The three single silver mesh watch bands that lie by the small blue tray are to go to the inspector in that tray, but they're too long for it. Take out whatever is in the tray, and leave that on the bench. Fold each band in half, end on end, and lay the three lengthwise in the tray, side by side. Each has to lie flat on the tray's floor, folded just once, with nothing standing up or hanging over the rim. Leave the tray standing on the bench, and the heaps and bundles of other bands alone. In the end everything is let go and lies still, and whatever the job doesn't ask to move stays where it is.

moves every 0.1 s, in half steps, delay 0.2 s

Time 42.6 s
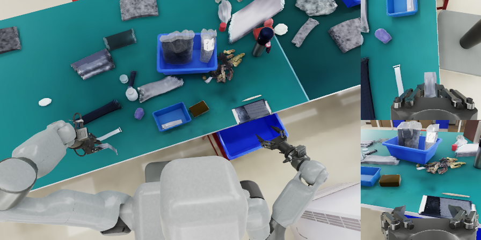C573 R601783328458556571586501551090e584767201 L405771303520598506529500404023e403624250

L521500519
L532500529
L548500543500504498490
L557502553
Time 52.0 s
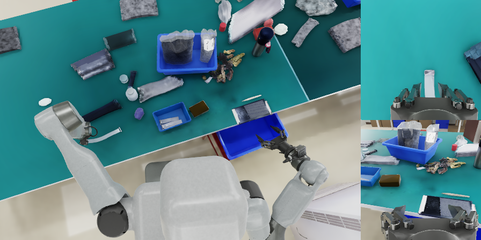C573 R601783328458556571586501551090e584767201 L361824321474596498495500600037e403668304

L498506500
L496510499
L496512501
L497512504
L497512504
L498512502
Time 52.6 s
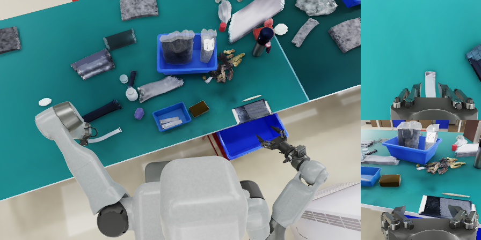C573 R601783328458556571586501551090e584767201 L360826321473596498495500600037e403670304

L497512504
L497510504
L499508504
L501508504
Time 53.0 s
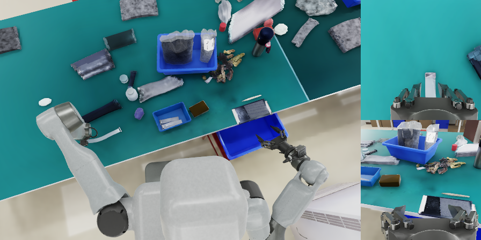C573 R601783328458556571586501551090e584767201 L360828321473596498495500600037e402672304

L501508504
L502506502
L502506502
L502506502
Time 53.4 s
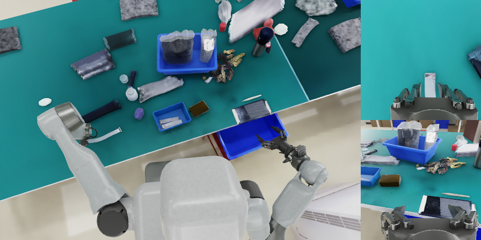C573 R601783328458556571586501551090e584767201 L360830321473596498495500600037e402673305

L502506502
L501506504
L499508504
L500500500
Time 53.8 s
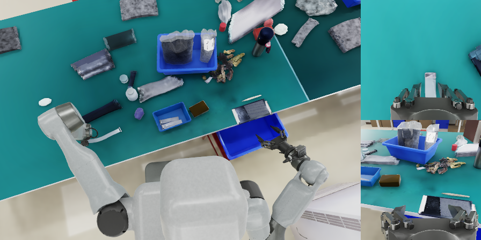C573 R601783328458556571586501551090e584767201 L360830321473596498495500600037e402674305

L500500500
hold
hold
hold
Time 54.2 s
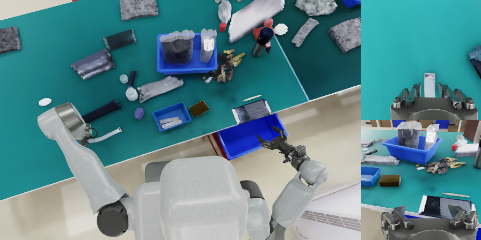C573 R601783328458556571586501551090e584767201 L359830321473596499495500600038e402674305

hold
L500502500
L500506500
L500504500500500500478
L502504500500500500478
L504504501500500500485
L504502503500500500494
L504502503500500500494
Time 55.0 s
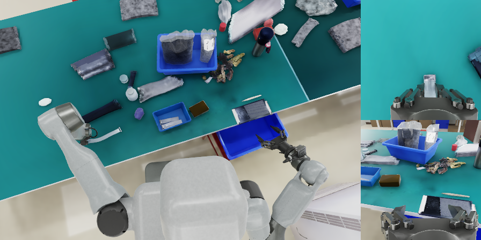C573 R601783328458556571586501551090e584767201 L359831321473596498495500600023e402674305

L504502503500500500494
L504480503500500500504
L504456503
L502420502
L502398500
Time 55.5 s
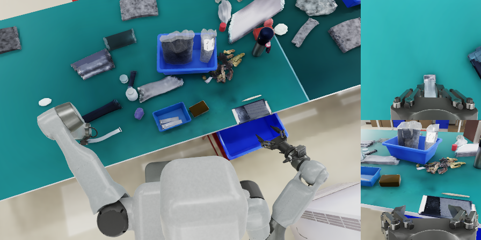C573 R601783328458556571586501551090e584767201 L359827321473596498494500600023e403669303

L500384500
L500380500e545404466
L500378500e550408463
L500378500
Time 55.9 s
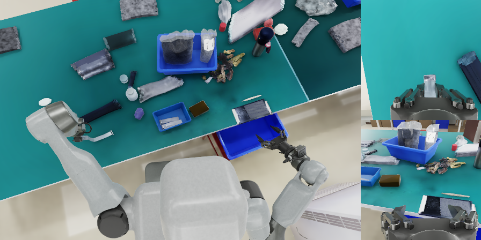C573 R601783328458556571586501551090e584767201 L359804321474596498495501600023e408652297

L498382498
L500384500
L500408500
L500430502
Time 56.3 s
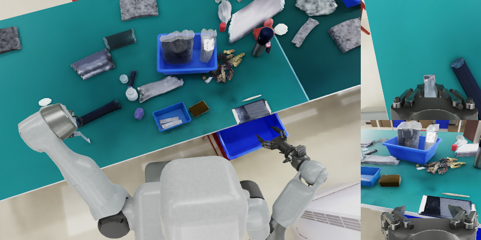C573 R601783328458556571586501551090e584767201 L360780321474596497495501600023e415636288

L500464498e497478467
L498488502e489490480
hold
hold
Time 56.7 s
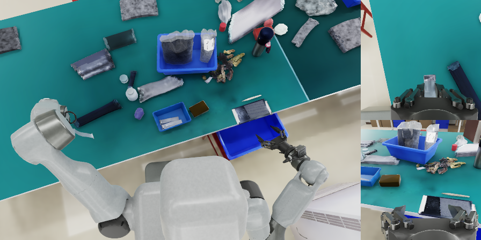C573 R601783328458556571586501551090e584767201 L359771321473596498494501600023e418630281

hold
hold
hold
hold
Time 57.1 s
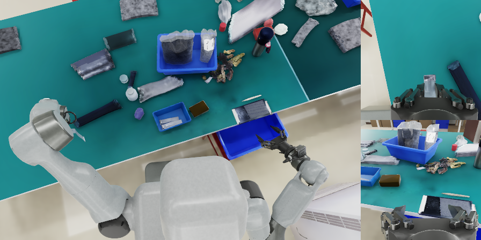C573 R601783328458556571586501551090e584767201 L359771321473596498494501600023e417630281

hold
hold
hold
hold
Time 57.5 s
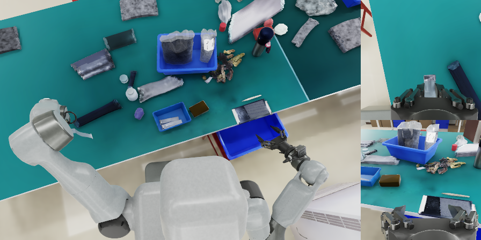C573 R601783328458556571586501551090e584767201 L359771321473596498494501600023e417630281

hold
hold
hold
hold
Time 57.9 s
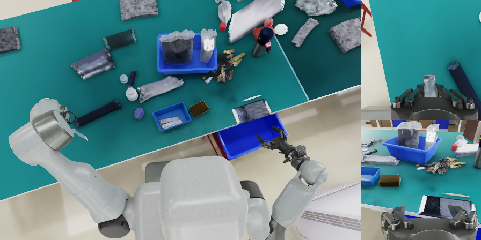C573 R601783328458556571586501551090e584767201 L359771321473596498494501600023e417630281

hold
hold
L506500501500498500500
L512498502500494500500
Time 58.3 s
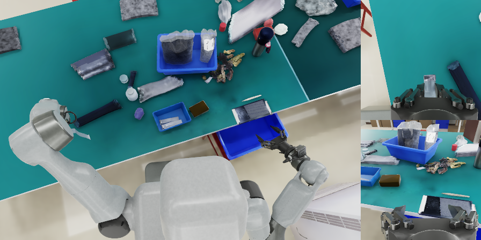C573 R601783328458556571586501551090e584767201 L359771321473596498494501600023e418630281

L526498504500484500500
L536500505500476502500e497496492
L553502508500466502500e497496492
L569502510500458498500
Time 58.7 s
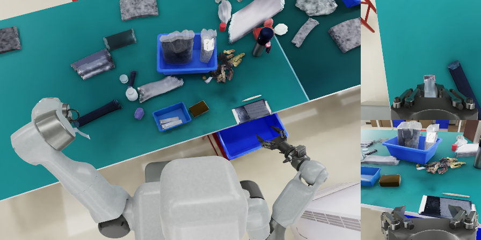C573 R601783328458556571586501551090e584767201 L363770322472596495483500599023e419629281

L583502514501452494500
L591504517503446492500
L596504520508444489500e485500490
L598506520510442487500e471498480
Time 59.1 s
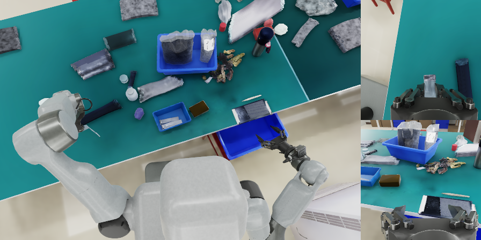C573 R601783328458556571586501551090e584767201 L380771324479597487447500585023e419629281

L604508521516440484500
L606508523518442484500
L605506517518442488500
L606506519520442491500
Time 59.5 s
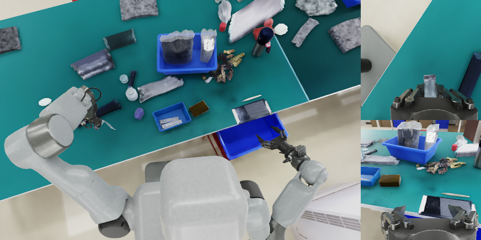C573 R601783328458556571586501551090e584767201 L401772329495600492414499552023e418628278

L608506520515444494500
L606506521513442496500
L606506525508442499500
L602506523502444502500e554504530
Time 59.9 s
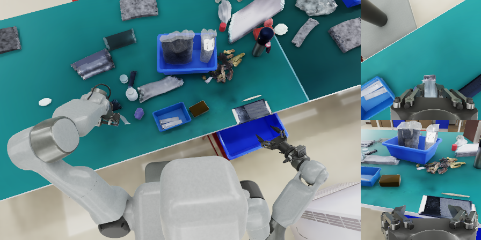C573 R601783328458556571586501551090e584767201 L423773336501600505400500507023e424626278

L605504529496444501500e539516536
L610500536490442497500
L607496546485442494500
L602492549481442489500e517540551
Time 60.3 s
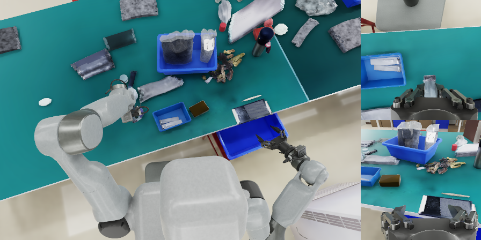C573 R601783328458556571586501551090e584767201 L445774340499600501408500461023e435628286

L601490555482442483500e478550553
L605490555481440477500
L601492557481440475500
L597492558484440473500e449562547
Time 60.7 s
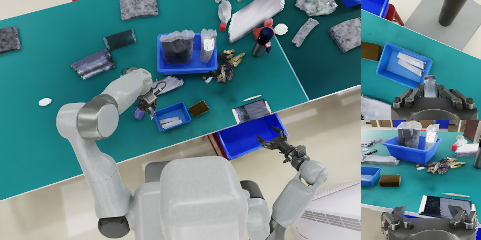C573 R601783328458556571586501551090e584767201 L468772348514598487434499425023e438636296

L591492555488440474500e432560537
L592492551492440473500
L583496542495450481500
L568498536498456488500e470534514
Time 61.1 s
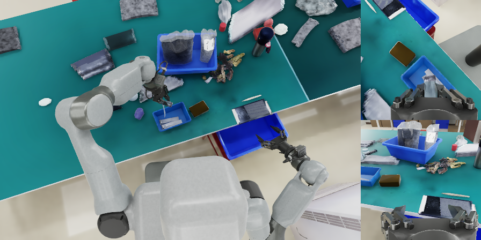C573 R601783328458556571586501551090e584767201 L488770359538592490475500403023e430646303

L554500530499464492500e464532511
L546500519499472494500
L538514514500482498500
L535526511500490500500e493540521
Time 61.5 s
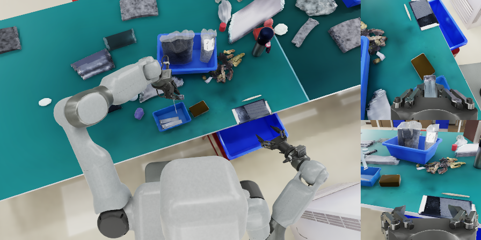C573 R601783328458556571586501551090e584767201 L499770366545589501503500400023e426652306

L535542513e492558531
L540546520
L532552519
L526554516e506562527
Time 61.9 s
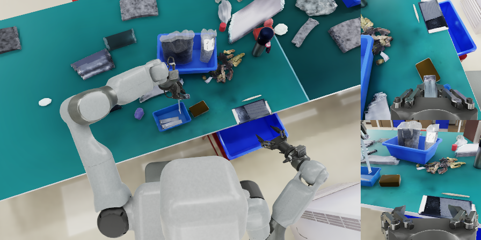C573 R601783328458556571586501551090e584767201 L506777369545589503507500400023e426660310

L495540503499500506500e486544514
L471524488497498508500
L456510484499498510500
L450510479498500512500
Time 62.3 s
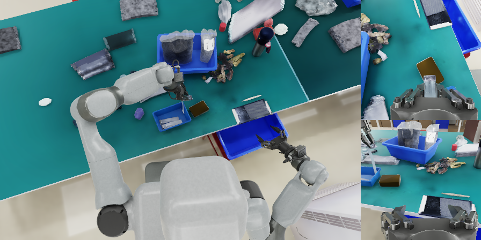C573 R601783328458556571586501551090e584767201 L506785370542591503507500400023e426667314

L451512477498500512500e469500490
L451514477498500512500e469504492
L461522474499500510500
L463528479499500510500
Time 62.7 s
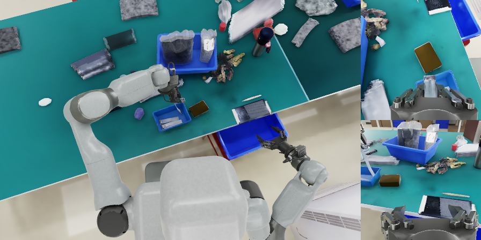C573 R601783328458556571586501551090e584767201 L496787366534594503507500400023e423666312

L462538480498500512500
L466544485498500512500
L468546481497500506500
L466544483
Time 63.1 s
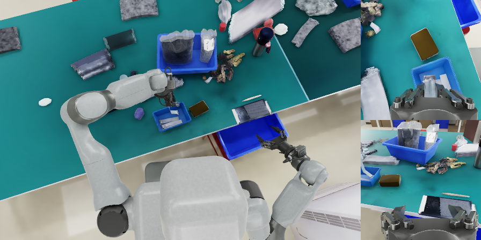C573 R601783328458556571586501551090e584767201 L489793363527596502507500400023e420667312

L462542482
L464540481
L466542481
L466544481
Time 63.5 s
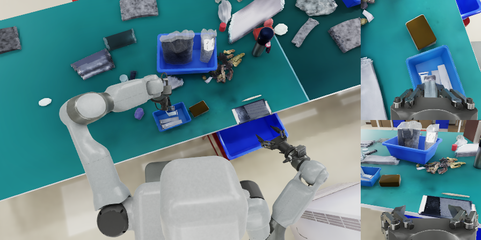C573 R601783328458556571586501551090e584767201 L482801360527596502507500400023e418671312

L487550490
L508556499
L535562513e525562526
L550564521e535572527
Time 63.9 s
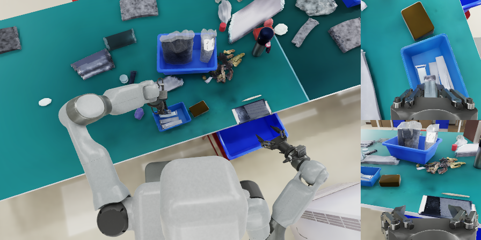C573 R601783328458556571586501551090e584767201 L480811359526596502507500400023e418677314

L557556522
L551546523
L532540519
L517538510
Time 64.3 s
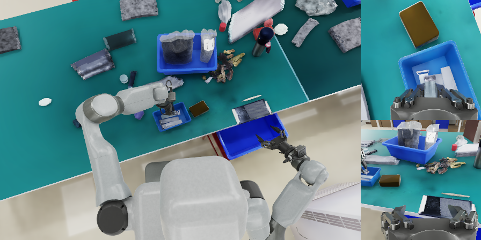C573 R601783328458556571586501551090e584767201 L490822363526596501506500400023e424688318

L505522505500498502514e498530502
L500508500500500502508e492518499
hold
hold
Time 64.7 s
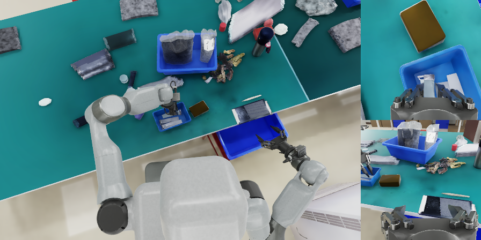C573 R601783328458556571586501551090e584767201 L492827364526597502507500400031e427694319

hold
hold
L495482493
L492462489
L467444479
